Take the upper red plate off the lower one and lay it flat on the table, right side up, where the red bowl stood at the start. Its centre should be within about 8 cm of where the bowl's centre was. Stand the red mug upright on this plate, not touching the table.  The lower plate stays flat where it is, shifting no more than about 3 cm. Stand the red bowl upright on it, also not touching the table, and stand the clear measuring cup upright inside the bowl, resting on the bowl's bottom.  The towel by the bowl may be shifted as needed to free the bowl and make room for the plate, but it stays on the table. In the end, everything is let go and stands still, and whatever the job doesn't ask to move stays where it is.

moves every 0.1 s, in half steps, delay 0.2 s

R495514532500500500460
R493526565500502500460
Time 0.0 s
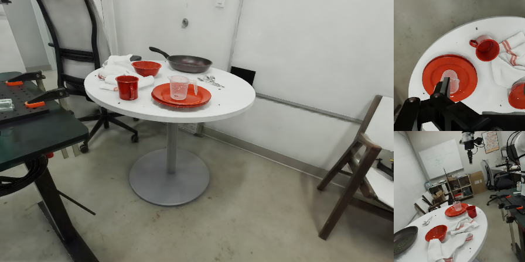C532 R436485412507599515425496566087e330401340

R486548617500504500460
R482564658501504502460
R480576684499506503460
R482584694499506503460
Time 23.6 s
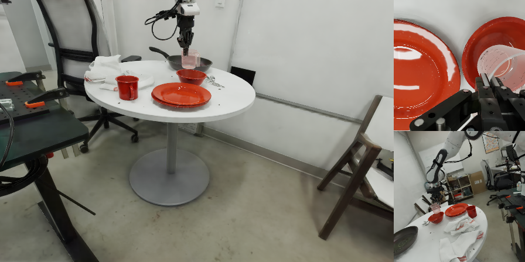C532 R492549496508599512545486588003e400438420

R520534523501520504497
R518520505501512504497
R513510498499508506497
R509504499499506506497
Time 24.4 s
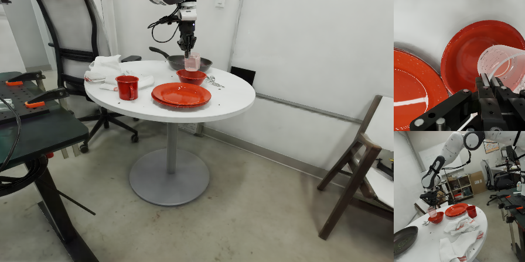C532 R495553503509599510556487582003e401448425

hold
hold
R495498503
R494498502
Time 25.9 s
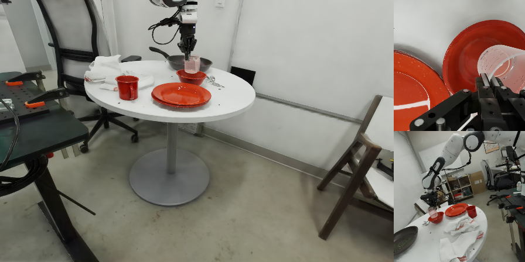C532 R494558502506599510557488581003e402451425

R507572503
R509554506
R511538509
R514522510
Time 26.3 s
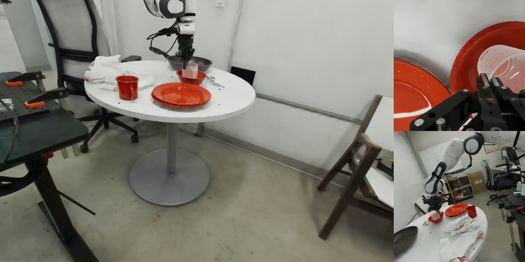C532 R493567500506599509558489581003e403454426

R514514510
R516510509
R513510508
R513510508
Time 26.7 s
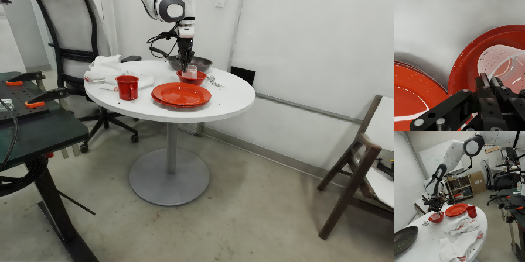C532 R493570500506599509558489581003e403456426

R513510508
R510510508
R509506506
R505504504
R503504501
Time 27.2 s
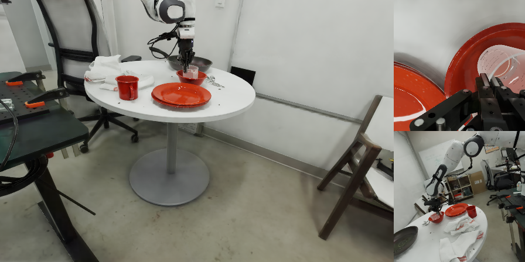C532 R494570501508599510557487581003e403457426

R500504500
R499504498
R498504497
R498504497
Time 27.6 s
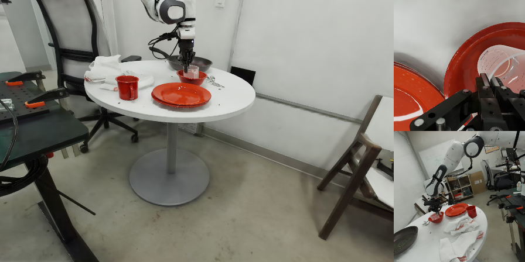C532 R494570502508599511557487581003e404458426

R498504497
R498504497
R498504497
R498504497
R498504497
R498504497500502500527
R498502497500502500527
R498502497500502500526
R500494500500500500517
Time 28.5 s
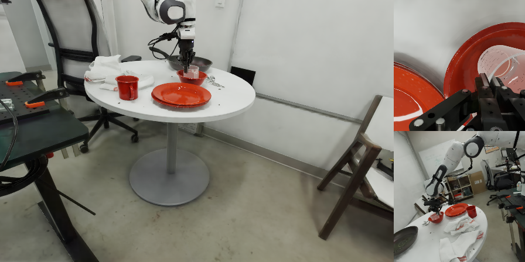C532 R494572502508599511557487581013e404458426

R500464500500500500509
R499442498
R499416477500492500500
R497398452501484502500
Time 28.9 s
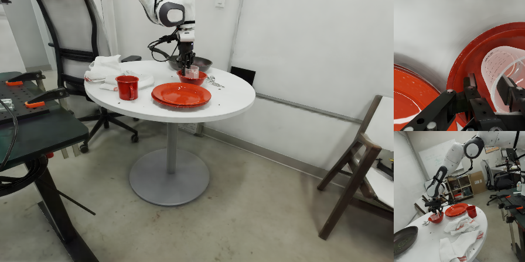C532 R495572502508599511557486581031e404457426

R502414398504460502500
R508434353507440503500
R512468322511424505500
R509490311513418506500
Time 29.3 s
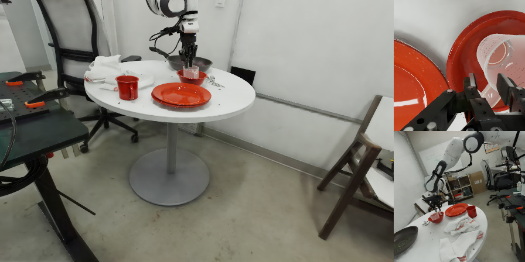C532 R499562493508599514543484589031e405449420

R506502316513414506500
R503504327515412504500
R506504338516412502500
R504504344516410502500
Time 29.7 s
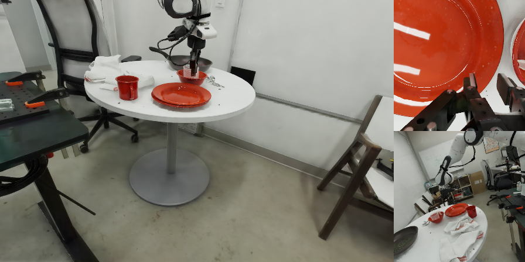C532 R505564463499598520505480598031e414441405

R506508350515412504500
R508512356512416504500
R508522389509432503500
R509536422507448503500
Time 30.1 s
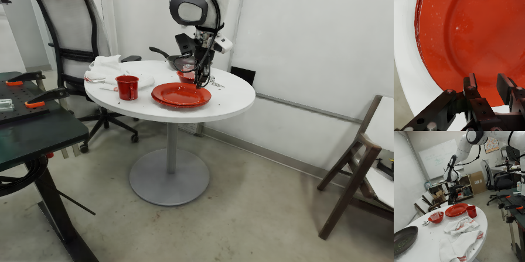C532 R508568438489596525465473590031e420441390

R505528468504466502500
R504518495501478502500
R503504508498486501500
R501492509497490502500
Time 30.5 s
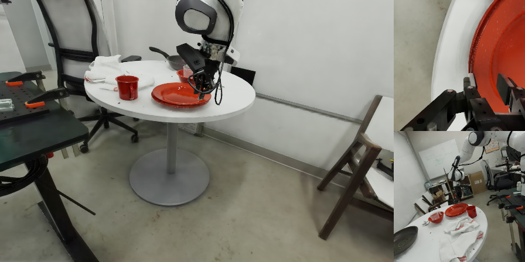C532 R509573427485595526449470580031e424443383

R502488503497492502500
R503490501497494502500
R503492501
hold
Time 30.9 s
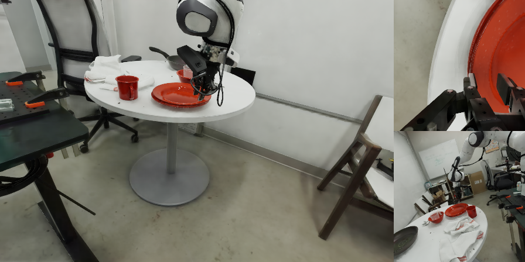C532 R509573428484595525446470578031e424445383

hold
hold
hold
hold
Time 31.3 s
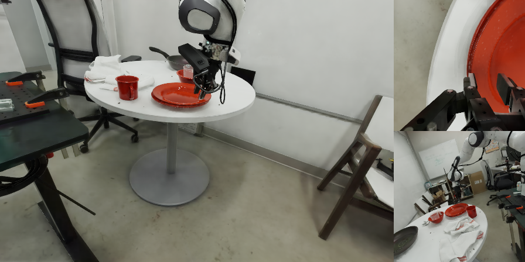C532 R509572428483595525444470578031e424445383

hold
hold
hold
hold
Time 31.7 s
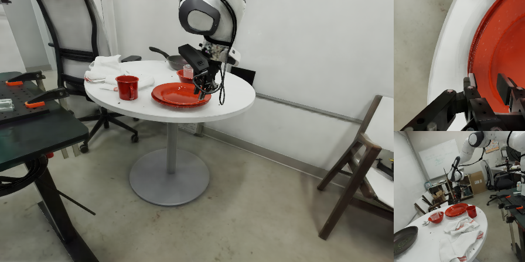C532 R509572428483595525446470578031e424445383

hold
hold
R491524497500500500524
R483548492500500500524
R482562498500500500521
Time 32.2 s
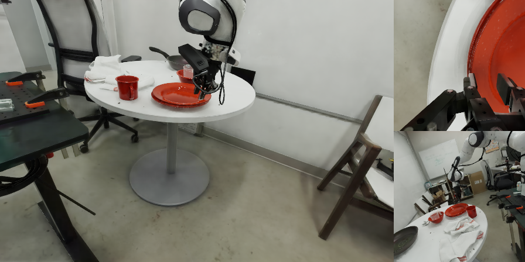C532 R509572428483595525446470578032e424445383

R483568504500500500513
R490558507
R497546509
R506528508501500494500
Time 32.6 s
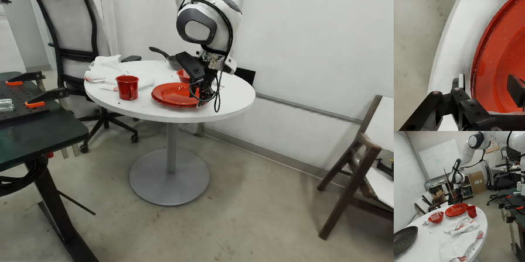C532 R505581428480595524447469579054e426449383

R509514506500498493500
R511506505500498493500
R511504505500498493500
R509504503501498494500
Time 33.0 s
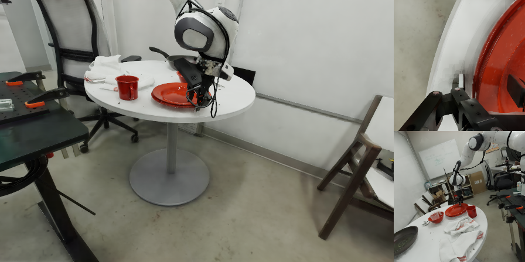C532 R504584428480595525447468579054e426451383

R509504503501498494500
R507504503
R504504502
R501504502
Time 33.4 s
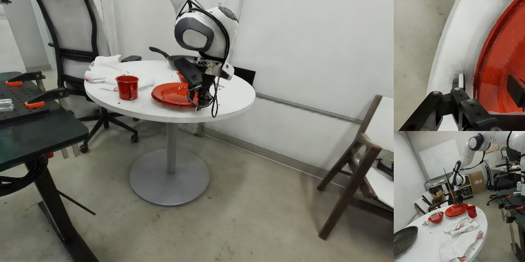C532 R506584429482595525447469579054e426451383

hold
hold
hold
hold
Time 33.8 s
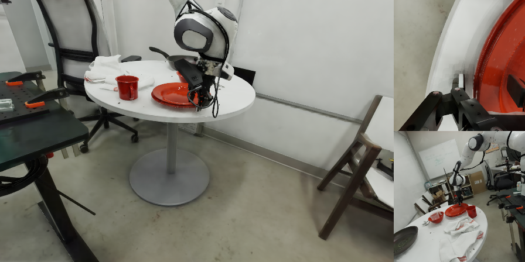C532 R506584429482595525446470578054e426451384

hold
R499498498500502500460
R499498498500502500460
R499498498500502500460
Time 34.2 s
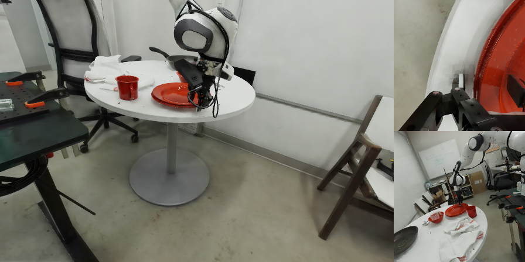C532 R506584429482595525445470578052e426451384

R497498499500500500460
R497502495498500501466
R497504495498500501467
R497498492498500501467
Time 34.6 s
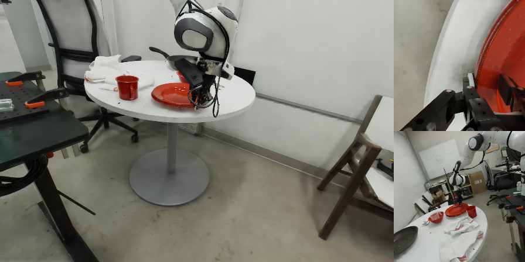C532 R506584429483595525446469578033e426451384

R501494490498500501467
R503484483
R509476477
R511466473
R513456470
R511450473
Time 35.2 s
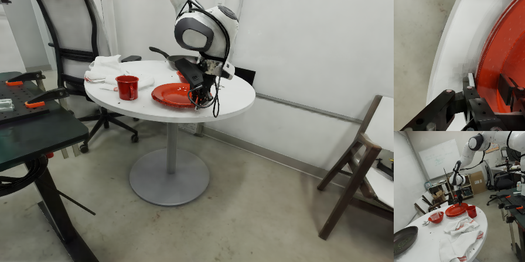C532 R507583428483595525446470579032e426450383

R511444476503498505490
R505444482507498507490
R503444486511498509490
R501446490515498512470
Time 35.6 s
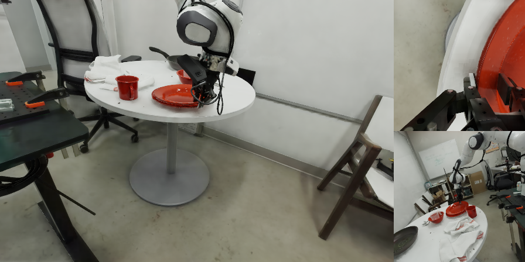C532 R509579425484596524446471579030e426449383

R499446496518498512471
R498446501519500514472
R498446504519500514474
R499448503520498513476
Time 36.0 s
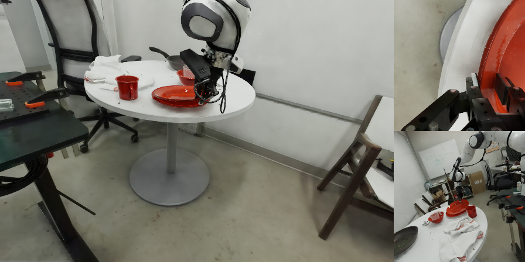C532 R510573423479593530448463577023e426448379

R499448503520498513478
R501446504522498514480
R499446506523500516482
R500444507524500515483
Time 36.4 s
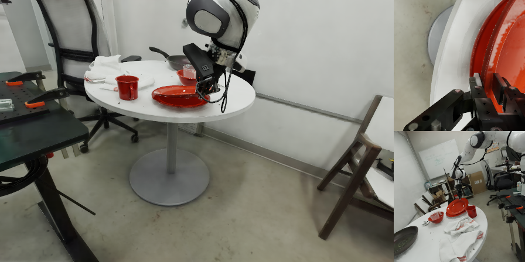C532 R509568423474589537450454574016e426447376

R502446506524500515485
R503440508526500514487
R504434509527498516489
R503422512527498516490
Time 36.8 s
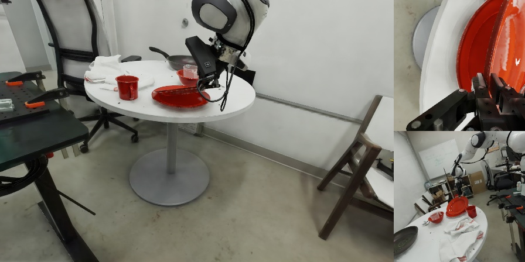C532 R508561424468583546454444569010e427448372

R503412512524500515492
R503396512520500513494
R500382514519500511494
R498398516516500509494
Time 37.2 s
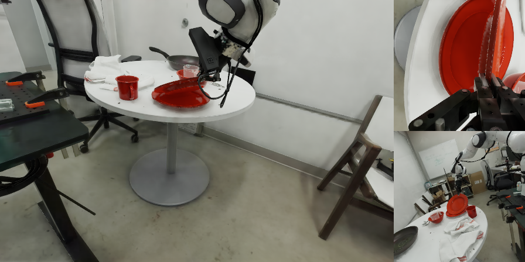C532 R508553424463576553457435563006e427448370

R497420509510500508494
R494442506507500507495
R493456504506502508495
R493462504504502507495
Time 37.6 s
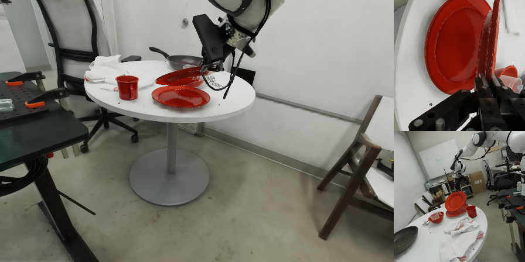C532 R509545426462574556457432560005e427447368

R493462504504502507495
R497464502504502507495
R497472499
R499484498
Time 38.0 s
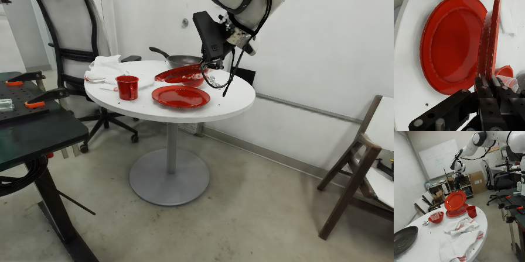C532 R508542426460572557458430558005e426446368

hold
R498504501
R499506503
R499506503
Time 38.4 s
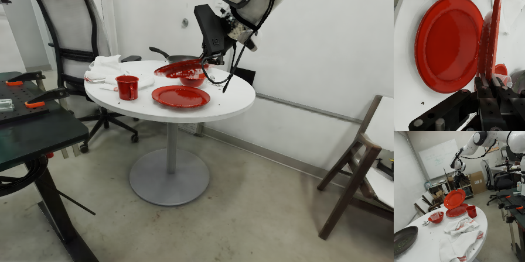C532 R508539426460571558460429558005e426445367

R498506501
R498506501
R498506501
R498506501
R500506500
R500506500
R502504499
R502504499
R503504498
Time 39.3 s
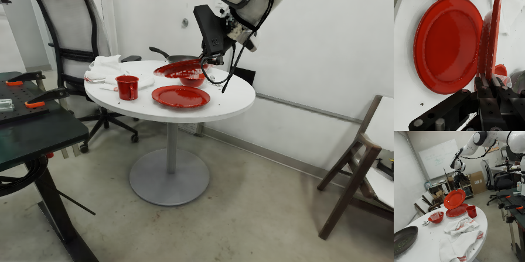C532 R507540427459570558460429558005e426445368

R503502498
R488494522
R470486546
R447476583
R428464612
R413458630498500497495
R406458634
R403466632
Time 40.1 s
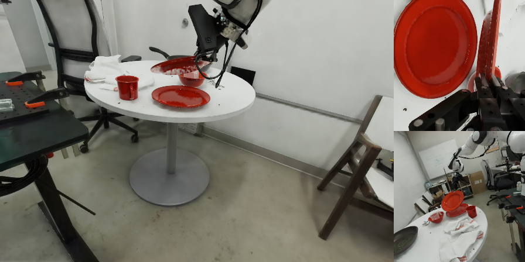C532 R502539438458570558459429557005e424442371

R404476631
R408488628499502498495
R412494628
R416500630
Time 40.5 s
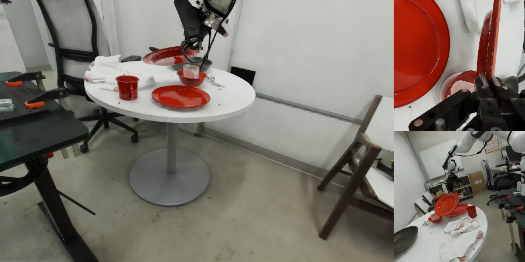C532 R487535463458571556458429557005e419434380

R419502631499502498495
R421504634
R424504635
R426506638
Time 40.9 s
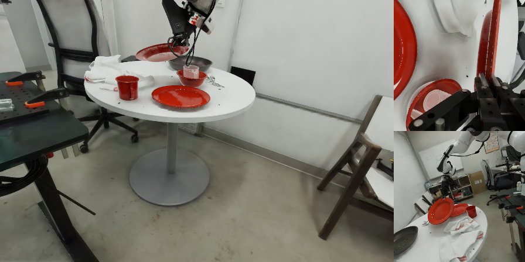C532 R476537482457571556457430557005e416432387

R427512640502502499495
R428516641
R432520643
R439532643
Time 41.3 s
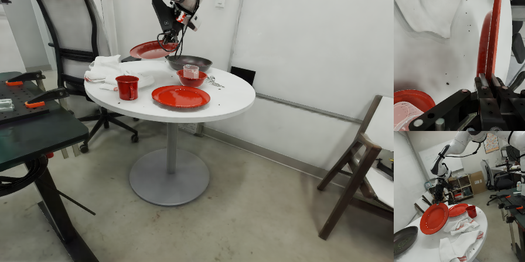C532 R461538504457572554456431557005e413434398

R444544643
R465574610
R484598578504504499495
R508600541
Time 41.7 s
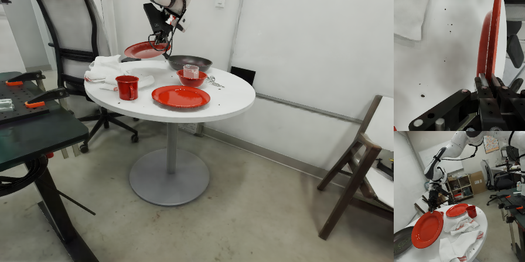C532 R449544523457573553455431557005e412440407

R524592518
R534576504502502496495
R536564500503500493495
R536558496501500490495
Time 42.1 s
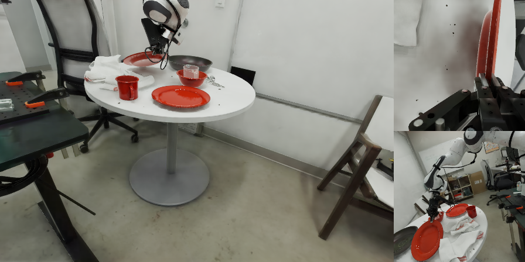C532 R448559526456572554458431558005e413449412

R532560491498498489495
R532568486494498487495
R529578483490498485494
R529590478485498481494
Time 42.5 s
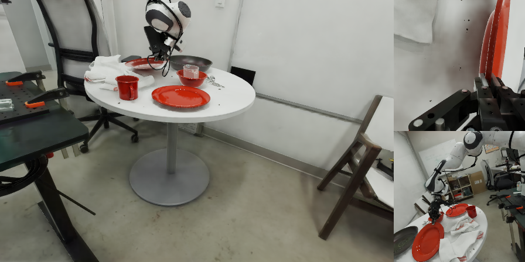C532 R451564526457572554458430558006e415454413

R529600476480496477493
R528604477476496475492
R526604478472498473491
R521584484477498477489
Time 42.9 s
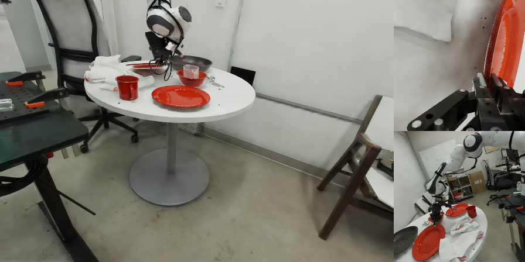C532 R453572523460576551455435561011e414458415

R517564489483500482487
R514546493488500486486
R515538490491500489485
R515534490492500488485
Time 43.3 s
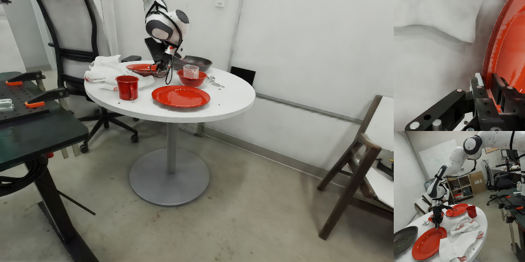C532 R454578522463581546451442565014e413460418

R515534490493500490490
R515530490493500490490
R512522492494500494490
R508512494
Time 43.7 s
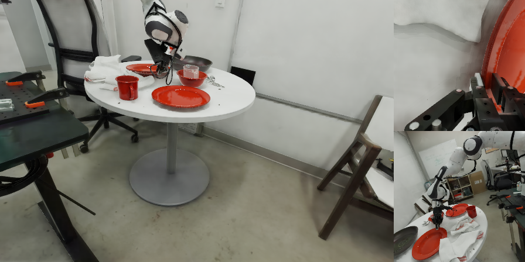C532 R455581522466583544449445566016e412461419

R507504496
R505498497
R502496496
R499496498
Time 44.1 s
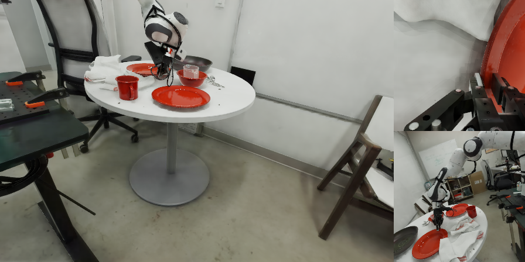C532 R456583521468585542448447567017e412463419

R496496501
R496496501
R496496501
R496496501
R496496501
R496496501
R496496501
R496496501501500502523
R496496501501500502523
